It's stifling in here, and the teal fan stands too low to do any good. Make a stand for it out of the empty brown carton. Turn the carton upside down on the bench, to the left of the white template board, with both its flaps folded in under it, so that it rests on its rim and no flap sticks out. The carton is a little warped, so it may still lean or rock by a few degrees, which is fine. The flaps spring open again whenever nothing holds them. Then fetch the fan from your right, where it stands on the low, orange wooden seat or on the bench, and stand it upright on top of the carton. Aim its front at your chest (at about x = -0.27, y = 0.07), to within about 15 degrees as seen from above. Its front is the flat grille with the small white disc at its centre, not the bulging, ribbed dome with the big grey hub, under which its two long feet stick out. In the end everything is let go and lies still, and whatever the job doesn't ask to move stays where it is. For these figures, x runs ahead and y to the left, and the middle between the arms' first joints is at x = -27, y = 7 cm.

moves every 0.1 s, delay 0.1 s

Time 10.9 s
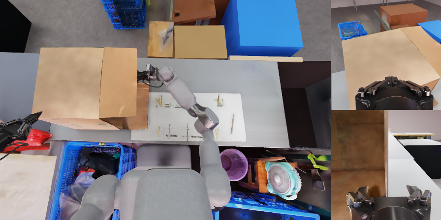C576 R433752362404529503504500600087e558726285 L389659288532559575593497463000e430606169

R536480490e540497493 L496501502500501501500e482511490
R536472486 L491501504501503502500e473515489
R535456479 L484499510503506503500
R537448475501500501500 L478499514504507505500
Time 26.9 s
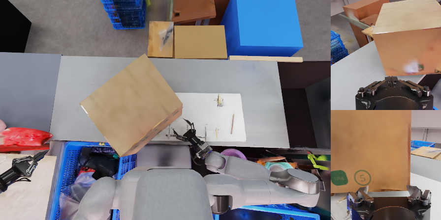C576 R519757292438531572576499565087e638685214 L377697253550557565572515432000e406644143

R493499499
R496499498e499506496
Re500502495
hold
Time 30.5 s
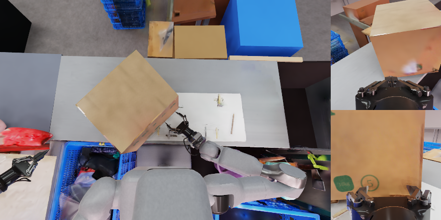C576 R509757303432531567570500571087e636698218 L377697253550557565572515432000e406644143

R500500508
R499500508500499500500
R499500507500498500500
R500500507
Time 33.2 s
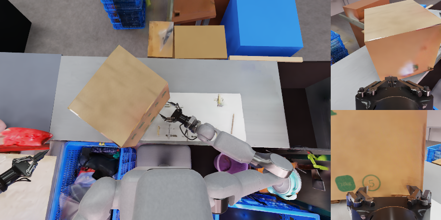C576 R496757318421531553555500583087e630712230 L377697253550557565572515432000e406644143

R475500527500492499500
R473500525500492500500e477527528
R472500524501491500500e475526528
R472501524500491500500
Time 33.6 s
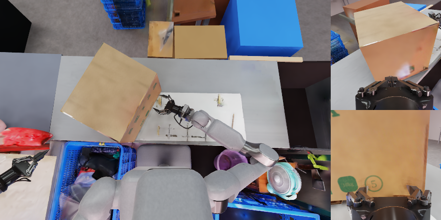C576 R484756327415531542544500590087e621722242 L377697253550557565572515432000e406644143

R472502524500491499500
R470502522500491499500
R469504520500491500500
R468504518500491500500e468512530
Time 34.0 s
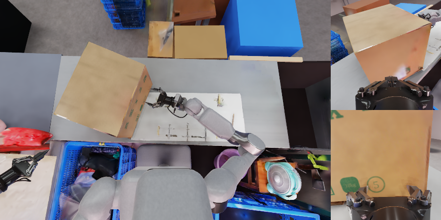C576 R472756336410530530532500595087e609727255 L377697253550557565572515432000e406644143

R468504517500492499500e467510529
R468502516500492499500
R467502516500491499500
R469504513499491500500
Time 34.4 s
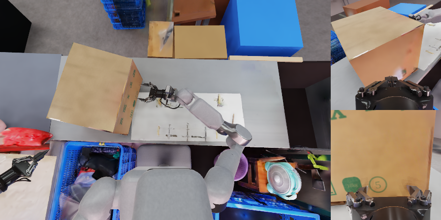C576 R458756342407531519520499598087e596730267 L377697253550557565572515432000e406644143

R471504511500492500500
R477505509500494499500
R481505506500495499500e476502513
R488504503500497499500e483503507
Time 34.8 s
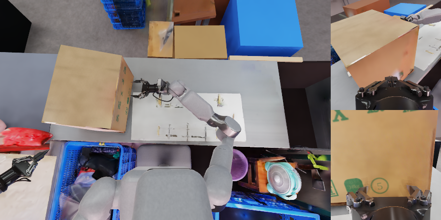C576 R446756345405530509509499600087e584729276 L377697253550557565572515432000e406644143

R492502502
R497502500
R498502498
R499502498
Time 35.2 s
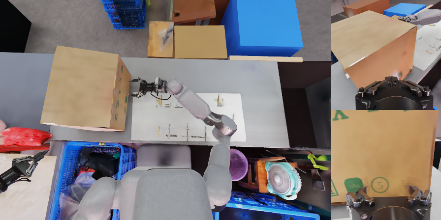C576 R444756346405531508508500600087e580730277 L377697253550557565572515432000e406644143

R499502498
R499502498
R500502498
R500502498
R500501498
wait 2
R510496498500499500460
R521492497500499500460
R542482498500501500460
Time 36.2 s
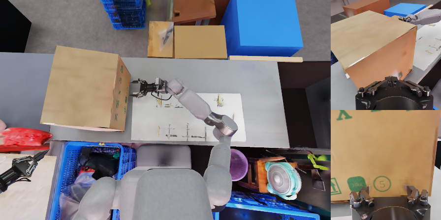C576 R446756345405531506507500600068e583729276 L377697253550557565572515432000e406644143

R556473495501501499466
R568471492505503496477
R572472488509505493488e554488461
R574473485511507491500e553487452
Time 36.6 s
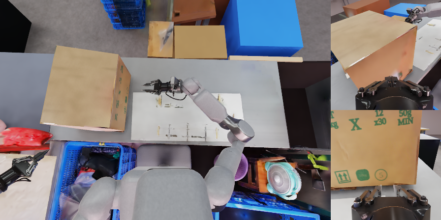C576 R470748344407536511510495599026e601723268 L377697253550557565572515432000e406644143

R572476482512507490500
R572477483513507489500
R573478483513508488500
R574478483513508488500e538465440
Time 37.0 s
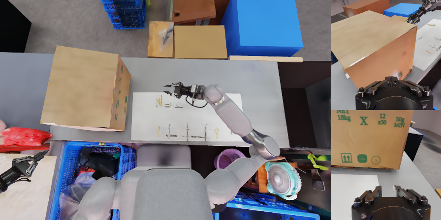C576 R502740340415546528519477595025e622713248 L377697253550557565572515432000e406644143

R573478483513507488500e531461437
R573480482512508489500
R574481481512509488500
R573484477511509488500
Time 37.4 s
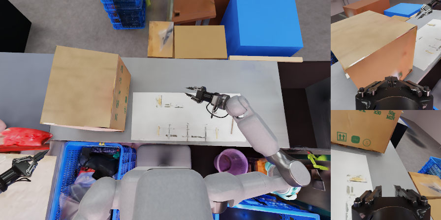C576 R533732335428551547525456586025e635692223 L377697253550557565572515432000e406644143

R572485476510509488500
R573490472509510488500
R573492470509510488500e463401455
R572493468508511489500e457418462
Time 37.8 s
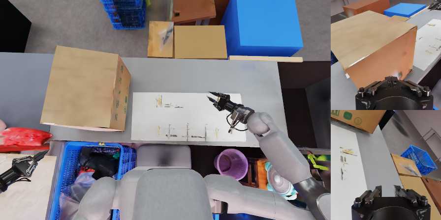C576 R564725326444552564527438574025e633654199 L377697253550557565572515432000e406644143

R572495466507511489500
R571496463507512490500
R572494463507513490500
R570496461507513490500
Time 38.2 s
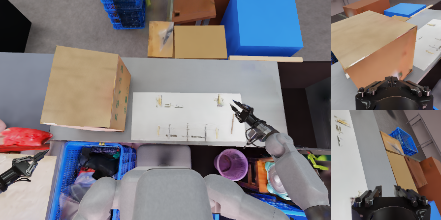C576 R594723314463551578527426561025e618631183 L377697253550557565572515432000e406644143

R570496460507513490500
R570497458507514491500
R570497457507514491500
R568500453506515492500
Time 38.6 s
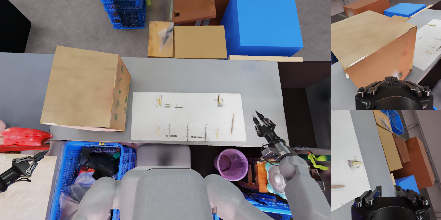C576 R622722298485546588526416548025e608627172 L377697253550557565572515432000e406644143

R567501451506516492500
R563505447505517492500
R560508443504518493500
R553512438504519494500
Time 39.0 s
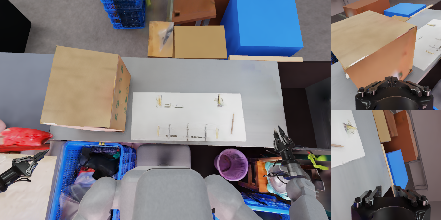C576 R649724279510539592525410536025e602629162 L377697253550557565572515432000e406644143

R548515435503520494500
R539521431502521496500
R533523430502521497500e491509486
R525527428501522499500e492509487
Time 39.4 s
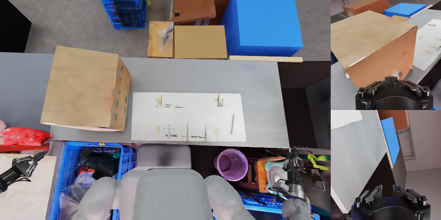C576 R668731253538534586527407524025e598633154 L377697253550557565572515432000e406644143

R521529427500523499500
R518529426501523500500
R515530427501522500500
R518535429500523500500
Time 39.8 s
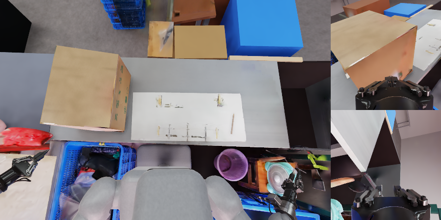C576 R677743224564533570532407514025e595639148 L377697253550557565572515432000e406644143

R520541434501523500500
R522549457501518500500
R523556476500515500500
R520549495501510499500
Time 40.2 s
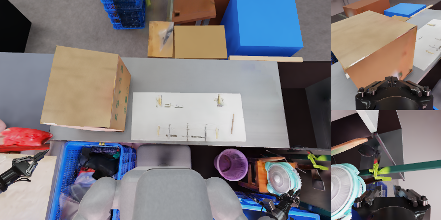C576 R686761202581533548535407505025e596653142 L377697253550557565572515432000e406644143

R517541501501507499500
R513526502501505500500
R508515501500503500500
R504507499
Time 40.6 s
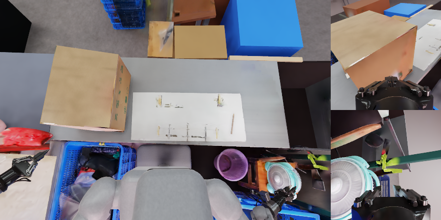C576 R692775202585533541535407501025e601669141 L377697253550557565572515432000e406644143

R502503499
R502500499
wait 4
R512509500501501500500
R523519501
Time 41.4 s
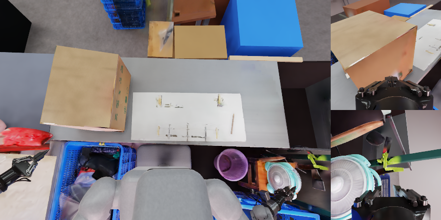C576 R693777202585533540535407501025e602672141 L377697253550557565572515432000e406644143

R517514500
R517513499
R519516499500501500500
R517513501
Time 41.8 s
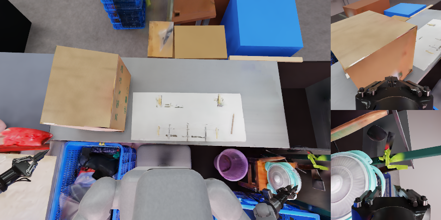C576 R701783203586533540535407500025e606678144 L377697253550557565572515432000e406644143

R514509501
R514508503
R513506504
R508504502
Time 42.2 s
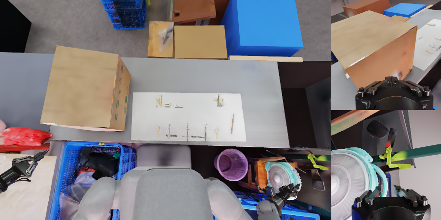C576 R708787205586532539535406500025e609684146 L377697253550557565572515432000e406644143

R506504501
R506503502
R506503502
R505503502
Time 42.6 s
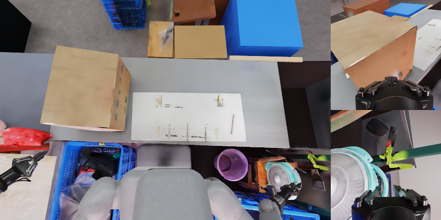C576 R710788205586532539535406500025e610685147 L377697253550557565572515432000e406644143

R505503502
R505502502
R504502502
R502501501
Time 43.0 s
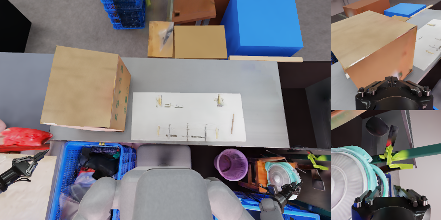C576 R712789206586532539535406500025e611687148 L377697253550557565572515432000e406644143

hold
hold
hold
R500501500501500500475
R500501500501500500475
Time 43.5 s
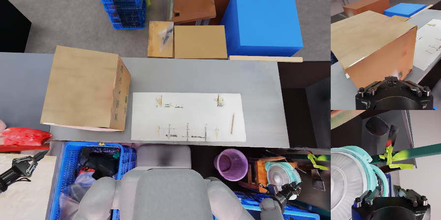C576 R712790206586533539536407500021e611687149 L377697253550557565572515432000e406644143

R501497500500501499484
R502496501500500499487
R502496501501500499487
R502497501501500499487
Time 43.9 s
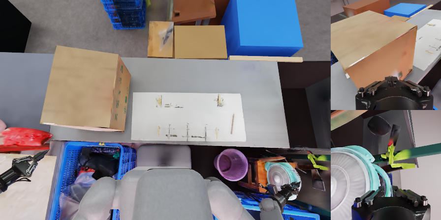C576 R712790206586533539536407500014e611687149 L377697253550557565572515432000e406644143

R502497501
R501498501
hold
hold
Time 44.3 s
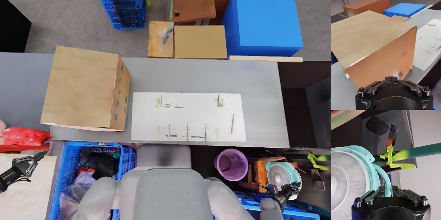C576 R712790206586532539536407499014e611687148 L377697253550557565572515432000e406644143

hold
R500494500
R500489499
R500478497
R499472495
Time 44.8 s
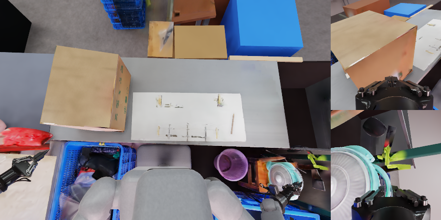C576 R712786206586532539535406499014e610684148 L377697253550557565572515432000e406644143

R496461493
R492454493
R486444495
R482438498500499500490
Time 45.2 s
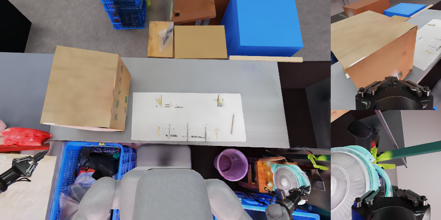C576 R711769203586532539535406499014e605669145 L377697253550557565572515432000e406644143

R481435500500498500490
R481435501500497501490
R482434500
R483433499500498500490
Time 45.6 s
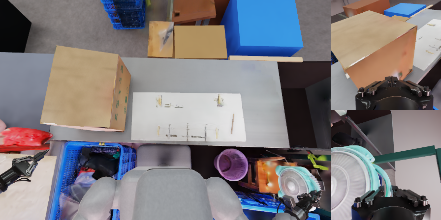C576 R704743202585532541535406500014e593647143 L377697253550557565572515432000e406644143

R483434500
R483434499500498500490
R482435507500497500490
R482436513499497499490
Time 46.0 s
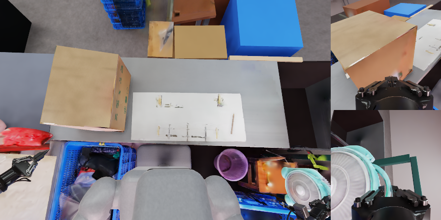C576 R697717203584532544535406501014e576628146 L377697253550557565572515432000e406644143

R480447532500495499490e472459532
R479457545500493500490e481462535
R479474557500492501490
R481482560499493500490
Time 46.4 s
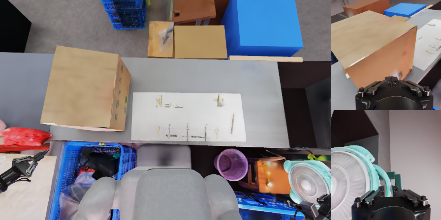C576 R689697217580531551534406503014e565613156 L377697253550557565572515432000e406644143

R483489558500493500490
R484491556500493500490
R488493542500495500490e507489518
R491494534500496500490e505490517
